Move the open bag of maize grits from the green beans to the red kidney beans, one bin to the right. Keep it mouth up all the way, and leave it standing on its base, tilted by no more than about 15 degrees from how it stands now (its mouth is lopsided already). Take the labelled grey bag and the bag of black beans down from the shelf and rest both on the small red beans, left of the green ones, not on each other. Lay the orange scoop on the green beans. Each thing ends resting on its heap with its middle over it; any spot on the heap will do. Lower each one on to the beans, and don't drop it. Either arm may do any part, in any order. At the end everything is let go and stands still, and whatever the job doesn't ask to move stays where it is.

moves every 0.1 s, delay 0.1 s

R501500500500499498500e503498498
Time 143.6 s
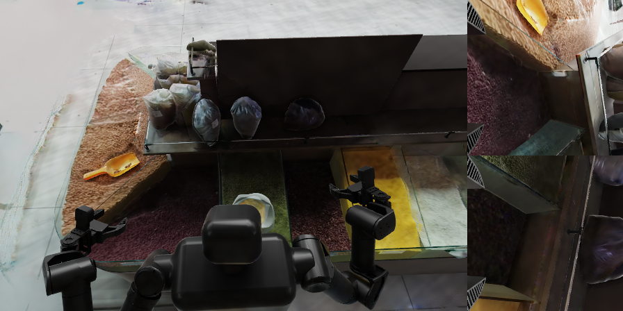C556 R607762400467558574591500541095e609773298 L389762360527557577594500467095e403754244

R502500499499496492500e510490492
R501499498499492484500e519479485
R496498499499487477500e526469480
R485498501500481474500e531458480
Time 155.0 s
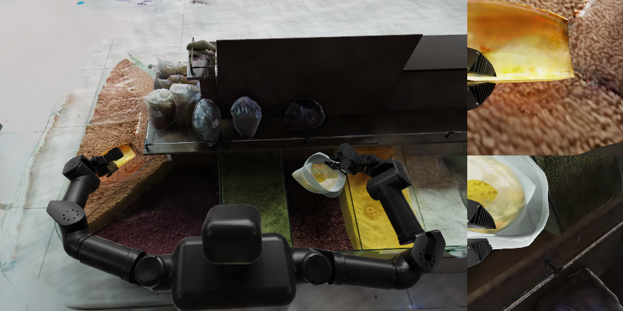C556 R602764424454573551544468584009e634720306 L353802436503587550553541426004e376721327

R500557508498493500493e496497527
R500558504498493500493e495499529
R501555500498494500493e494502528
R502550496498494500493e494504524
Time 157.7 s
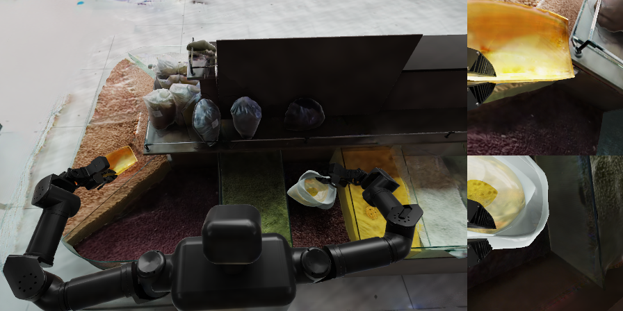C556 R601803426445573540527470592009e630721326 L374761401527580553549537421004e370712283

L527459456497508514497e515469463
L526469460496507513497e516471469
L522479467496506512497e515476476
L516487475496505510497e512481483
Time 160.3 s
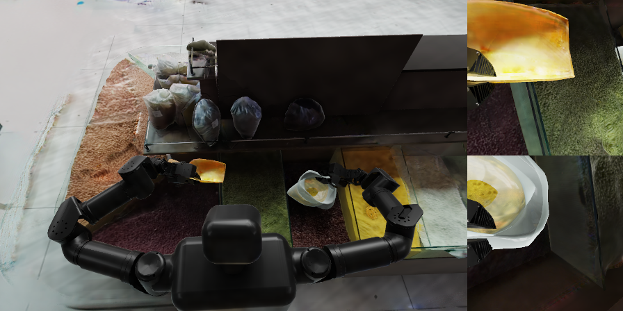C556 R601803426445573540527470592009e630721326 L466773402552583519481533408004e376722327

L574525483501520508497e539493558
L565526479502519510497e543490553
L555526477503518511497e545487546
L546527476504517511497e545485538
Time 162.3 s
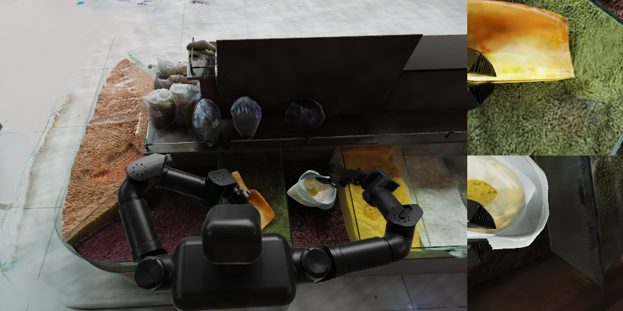C556 R601803426445573540527469591009e630721326 L513800382524597507422523442004e421709367

R500512499 L500510499499501501497
R501513498500500500493 L500510500
R501509498500499500540 L500506500499500500537
R500507497499499499540 L500503499499500500537
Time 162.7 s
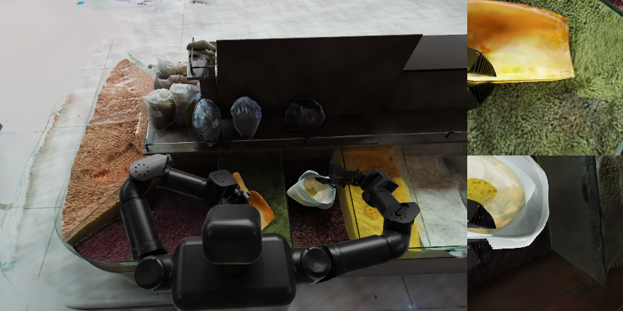C556 R601805427444572542527468591011e629721328 L514803382523597507421523443007e422710368

R501505496499500499535 L500502499500500500530
R502505496499500499517 L499501500500500500512
R502505496498500499506
R502505496
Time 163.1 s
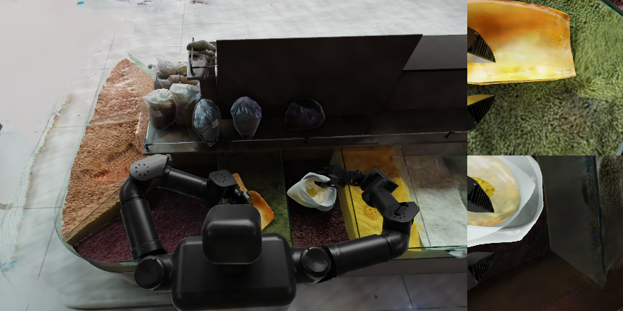C556 R601806427444572542526468591048e629722329 L514803382523597507421523443039e422710368

R502504498
R501503498
R500502499
R503497497 L499495500
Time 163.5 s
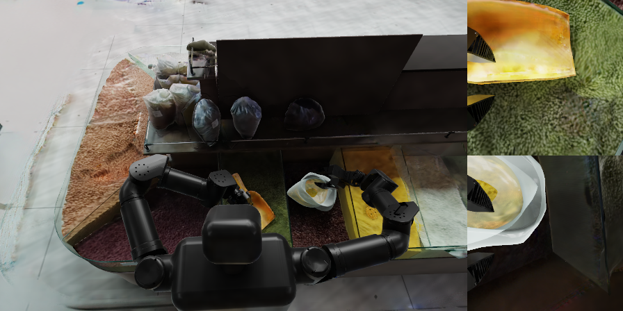C556 R601807427445573541526469591049e629722329 L514803381523597507421523443040e422710368

R506493495 L498490499
R508490496 L498486499
R506489497 L498485499
R506488497 L498485499
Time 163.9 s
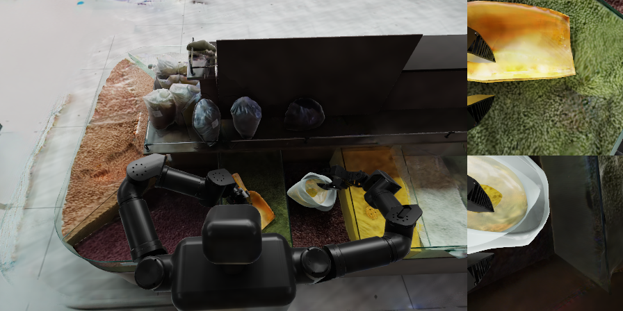C556 R603805424445573540526469592049e630721326 L512800381523597506421522443040e420709367

R506488497 L498485499
R506487497501500500540 L498485500500500500540
R505487497501500500540 L499485500500500500540
R505487498501501501536 L499484499501500499540
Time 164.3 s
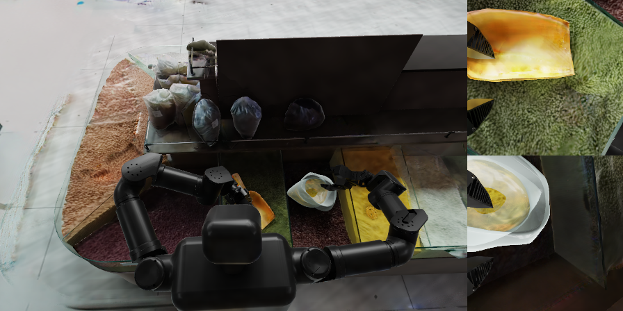C556 R606801423445573540526469592067e631721322 L511795381523597506421522442058e418706366

R504487498501500501518 L499484499501500499527
R504487498500500500507 L499485499500500500516
R503486499 L500485500500500500507
R503485499 L500485500
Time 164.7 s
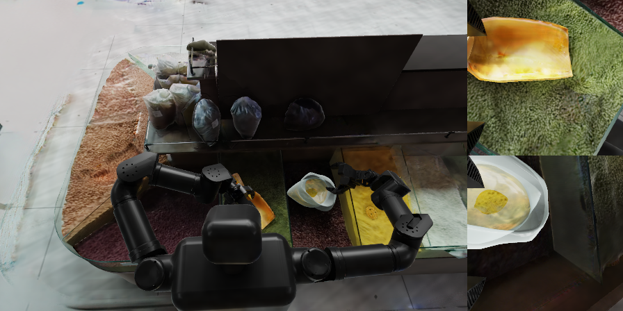C556 R608796421445573540526469592095e632720319 L510790381523597506421522442094e417703365

R503485499 L499485500
R503486499 L499485499
R503486499 L500484499
R502491500 L501490499
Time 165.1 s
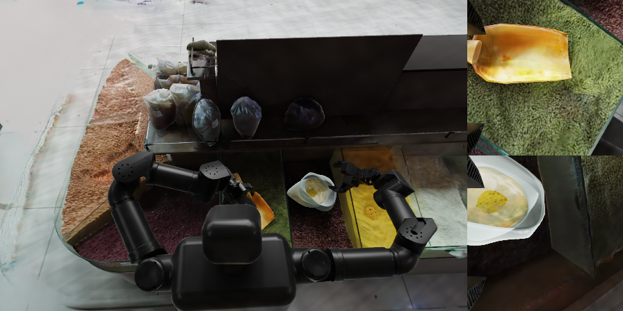C556 R609791420445573540526469592095e633720316 L510784380523597506422522442095e415701364

R500495501 L501495500
R499498500
hold
hold
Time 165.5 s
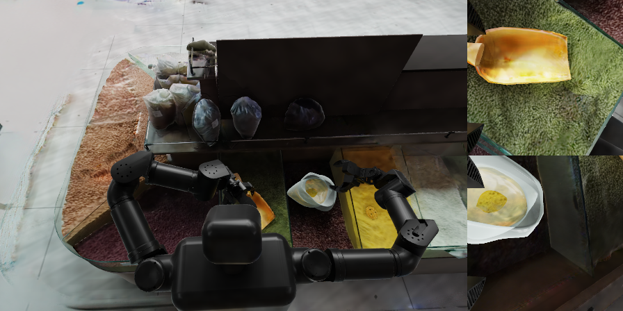C556 R610790420445573540526469592095e633720315 L510783380523597507422523442095e415700363

hold
hold
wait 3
L502497506500498499500e500500500
L506487523501492495500e499500500
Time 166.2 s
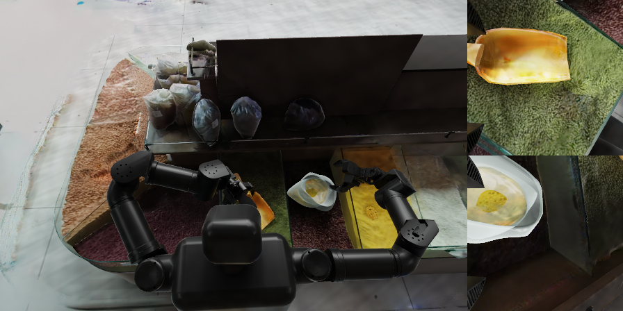C556 R610789420445573540526469591095e633720315 L510782381523597506422523442095e415700363

L510473547503483490500e497501499
L510459569503474485500e496502499
L504446584503468481500e495502498
L491435595502463478500e494502497
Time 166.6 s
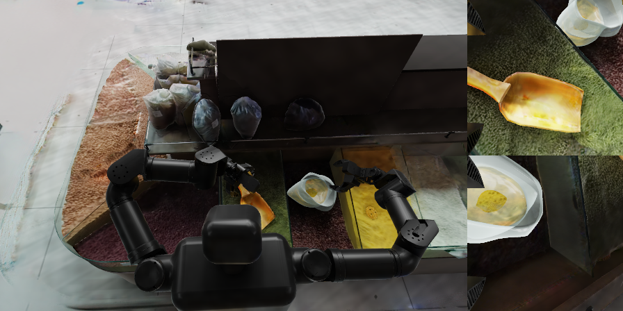C556 R610789420445573540526469591095e633720315 L514769401535592517445535424095e414700363

L475429597501461476500e493502497
L458429594499459475500e492503497
L443433586496459475500e493503497
L432441573493460474500e493502497
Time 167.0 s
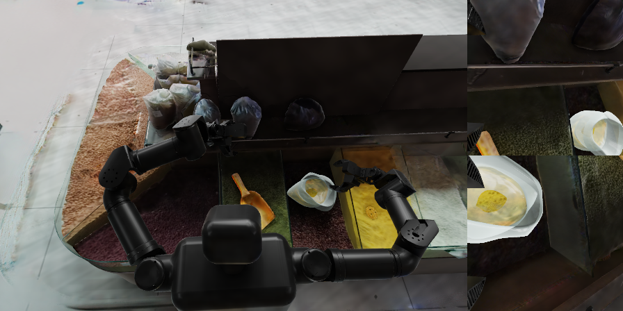C556 R610789420445573540526469591095e633720315 L502741439548578541508543410095e410700361

L427452558492463475500e492502496
L428464543490468477500e492502496
L435475529490474479500e493502496
L446485518491479483500e493503497
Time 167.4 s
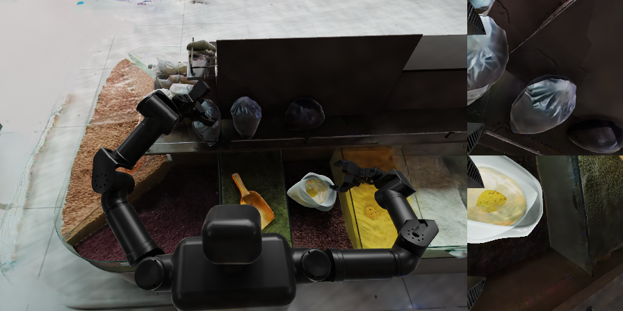C556 R610789420445573540526469591095e633720315 L477724459549568555557523421095e408701360

L460493511493485487500e495502498
L478497505495492492500e497502499
L489500502498496497500e499501500
L498501501
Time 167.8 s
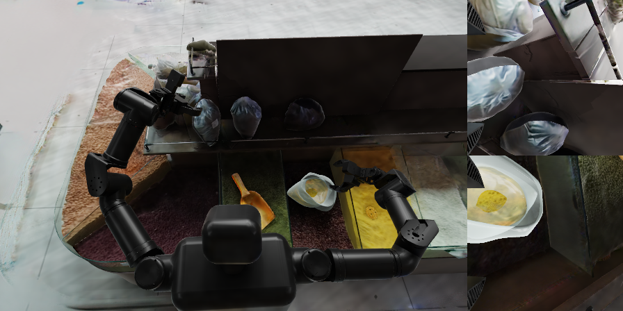C556 R610789420445573540526469591095e633720315 L460719464549564559576503435095e405701359

L500503500
L499502501
L499502501
L499502501
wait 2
R498495502e500500499
R494483506501502502500e501499496
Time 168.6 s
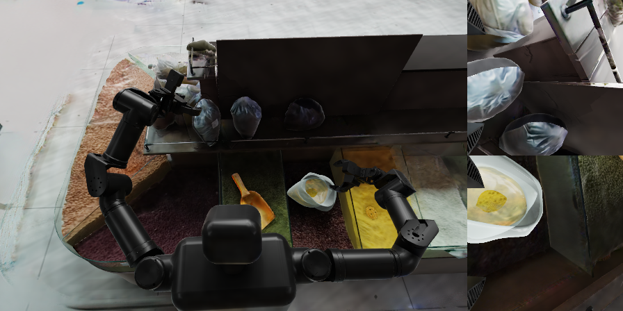C556 R610789420445573540526469591095e633720315 L460719464548564559576502436095e405702359

R487467511501504503500e501498492
R482452511501505504500e502496489
R476439508502505504500e502495487
R477437500501504503500e502495485
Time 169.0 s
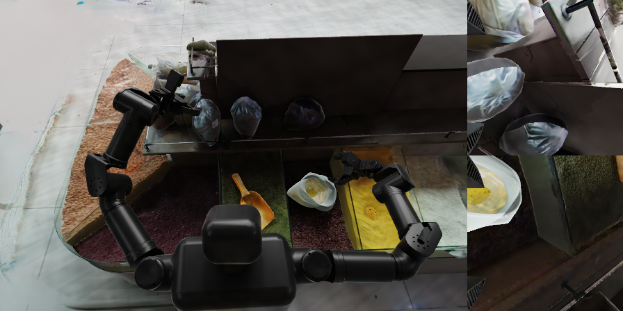C556 R605775424445571544534470589095e633719312 L460719465548564559577502436095e405702359

R478440493500503503500e501495485
R481448490501503502500e501496486
R486460488501503500500e501498488
R491476490e500499493
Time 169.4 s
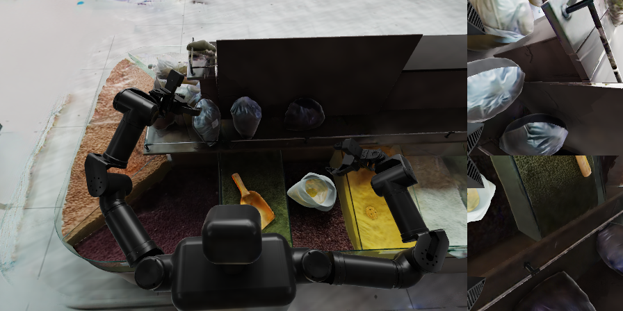C556 R598753421446569547540472587095e634717306 L460719465548564559577502436095e405702359

R495489496e500499498
R498498499
hold
hold
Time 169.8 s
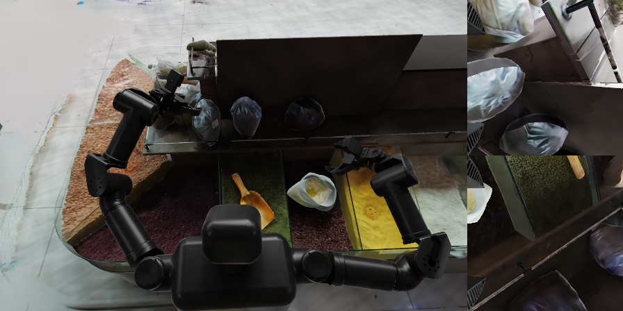C556 R596749419446569548540471587095e634717305 L460719465548564559577502436095e405702359

hold
R497499503e500500503
R490495510501501503500e500499508
R480488520504501507500e499497514
R472482528505502509500e498495521
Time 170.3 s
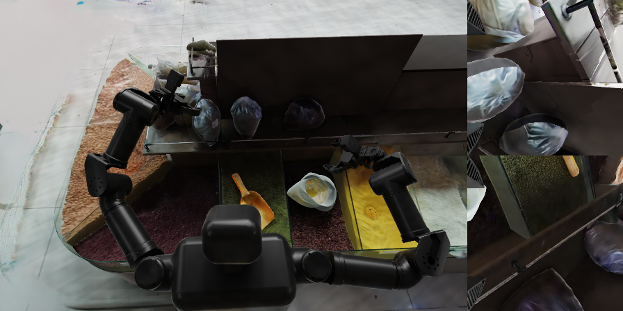C556 R593747422444566550542471586095e634716307 L460719465548564559577502436095e405702359

R464477534505502510500e497494527
R457473538505503512500e495492533
R454470541505505513500e493490535
R450470542503507513500e490488538
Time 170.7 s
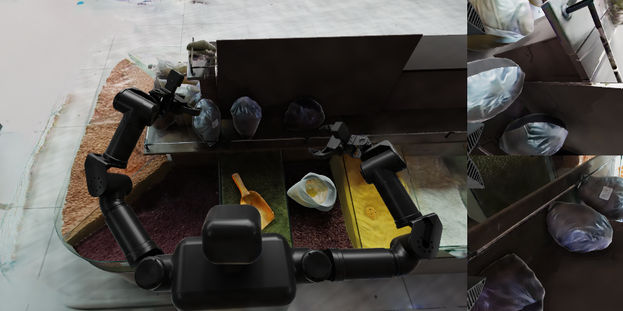C556 R577737437437552557551472581095e632713318 L460719465548564559577502436095e405702359

R447470540501507513500e486485540
R447472538500508512500e483483540
R449476535498510511500e480481539
R449481530496510509500e477480538
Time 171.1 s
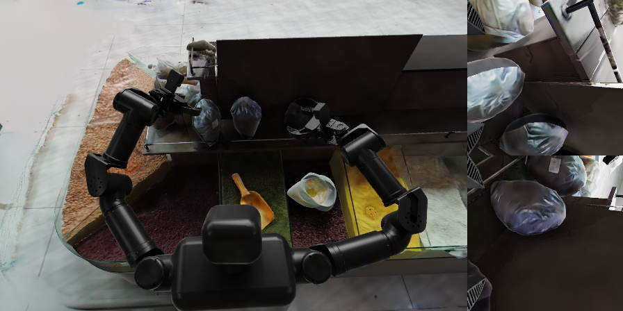C556 R555724453436539566565483574095e626707334 L460719465548564559577502436095e405702359

R451486526495510506500e474479536
R452490521494510504500e472478533
R456495515492510502500e471478529
R460499510492510500500e471479525
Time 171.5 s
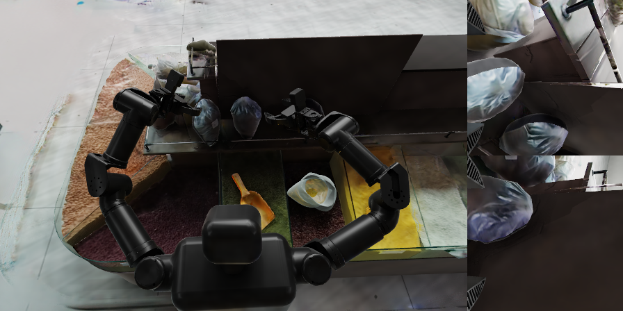C556 R535719463443539572577496563095e616699348 L460719465548564559577502436095e405702359

R465501506493510499500e472480521
R470503502493508497500e474482517
R477504500494507496500e477485513
R482503499496506497500e481487509
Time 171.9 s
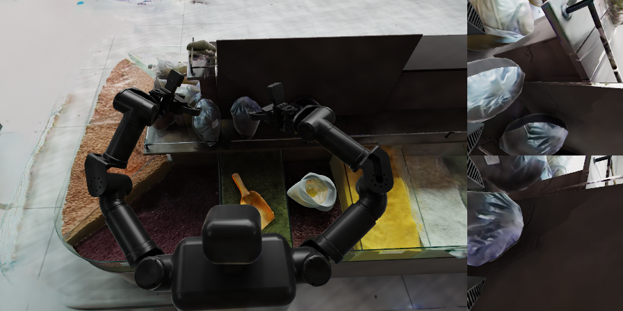C556 R521720465454548574585501552095e605691357 L460719465548564559577502436095e405702359

R487503498497504498500e486491506
R493501500498502499500e491495504
R498499501e496498502
hold
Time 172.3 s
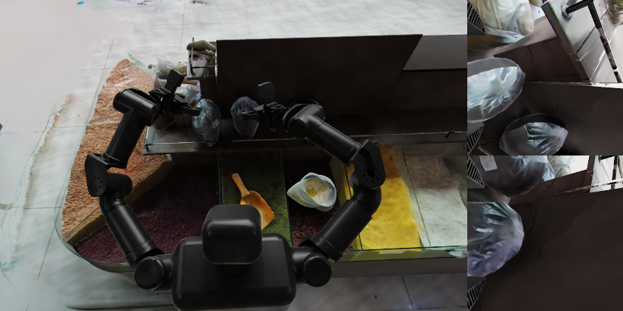C556 R516721464458552574587501549095e600688359 L460719465548564559577502436095e405702359

hold
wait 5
R498503504500502499500 L503504501
R495505508501503499500 L505508503499501500500
R492507509501503500500 L506510504
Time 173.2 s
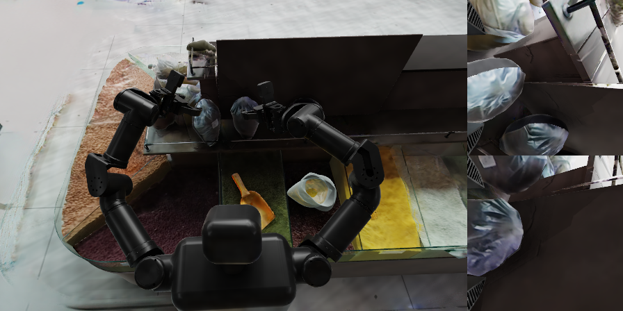C556 R516721465461553575588500547095e598688360 L460721465549564559576502435095e406702359

R494508510 L505510506
R494508510500502501500 L505511506
R495507511 L505510506
R495508511 L505509507
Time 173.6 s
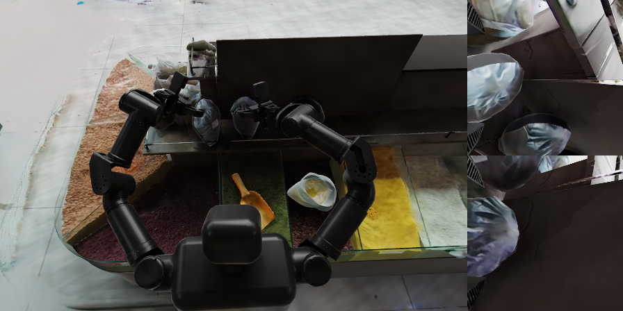C556 R513724469463552577590500544095e595689363 L463724467549565558576501435095e408704360

R495507511 L505509507
R496507511 L506509507
R496507511 L505509508
R496507511 L505509508
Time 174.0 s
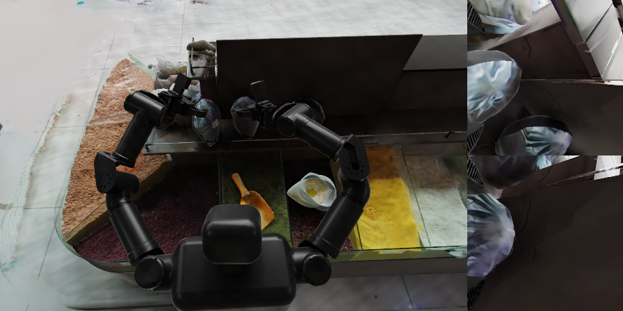C556 R511727473463552577590500544095e591690365 L465728470549565558576501435095e410705362

R495507510 L505509507
R495507511 L506509507
R495507511 L506509507
R495508511 L506509507
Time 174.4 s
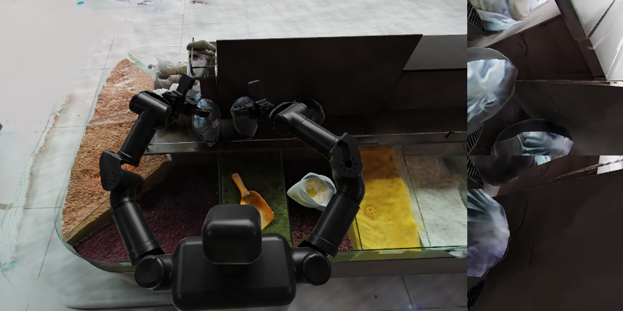C556 R509730477463552577590500544095e587691368 L468731473549565559576501435095e413706364

R495507511 L506508507
R498505507500501500460 L503505504500501500460
R500501503500501500460 L500502501500501500460
R500500501500500500460 L499500501500500500460
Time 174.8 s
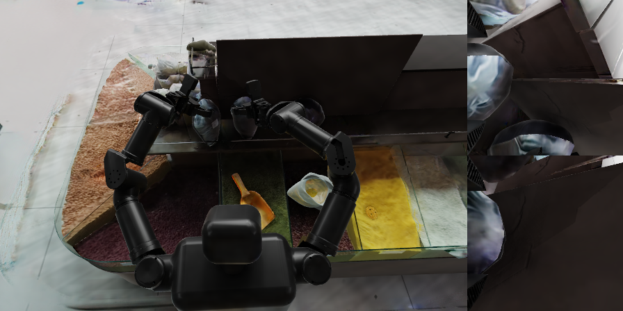C556 R508732480463553577590500543082e584692369 L470734475550565558575501434082e415707365

R500500500500500500460 L499500500500499500460
R500500500500500500460 L499500500500499500460
R500500500500500500460 L501499499500500500460
R499501500500500500464 L498500501500500500466
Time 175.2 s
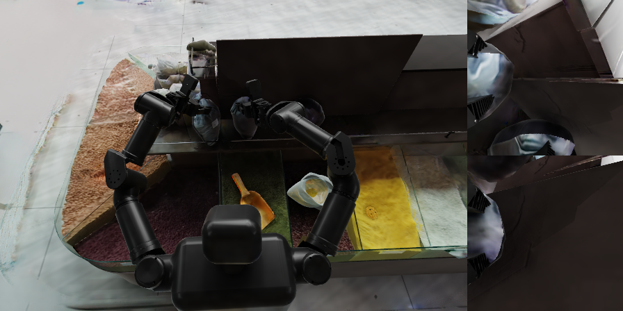C556 R508732480464553577590500543037e584692369 L470734475550565558575501434034e415707365

R499501500500500500464 L498500501500500500468
R500500500500500500465 L498500501500499500468
L499500501500499501468
R500495500 L499494500
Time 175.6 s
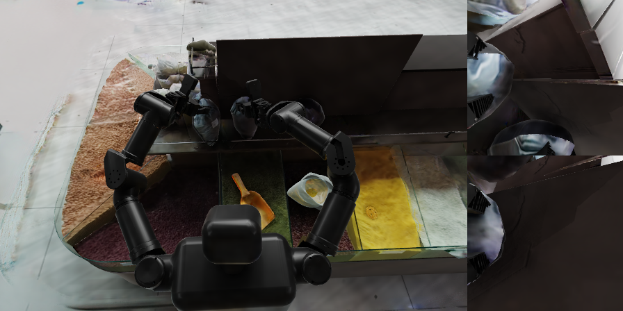C556 R508732480464553577590500543036e584692369 L470734475550565558575501434032e415707365

R500489500 L499488500
R500484500 L500483501
R500479501 L503478501
R500474502 L506474500502502498490
